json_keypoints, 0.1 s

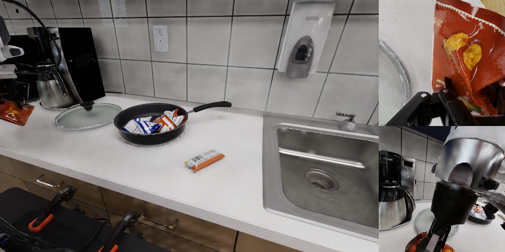R 350 454 110, 7 15 -99, -74 67 5, 42. Camera 9 -328 361, 83 31 -47, 35 -94 0
{"arm": {"points": [341.4, 435.6, 228.5, 373.1, 433.1, 108.8, 327.2, 474.2, 111.7]}}

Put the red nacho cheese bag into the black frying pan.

{"arm": {"points": [347.8, 389.8, 255.8, 381.0, 378.0, 137.1, 340.4, 424.3, 137.1]}}
